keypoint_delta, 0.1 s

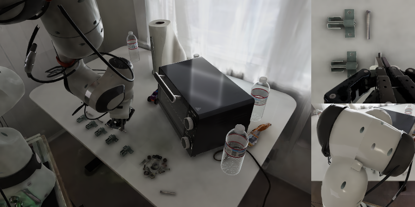R -199 624 638, -20 96 17, 67 1 74, 5. Camera 647, -5 62 78, 100 9 0

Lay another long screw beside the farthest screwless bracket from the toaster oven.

R497500498504500502497500494
